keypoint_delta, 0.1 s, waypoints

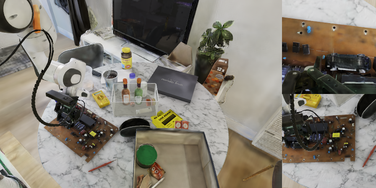R -386 728 541, -26 82 -51, -89 0 46, 88. Camera 745, 2 68 73, 100 -3 0

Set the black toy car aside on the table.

R496499498501502501501502500
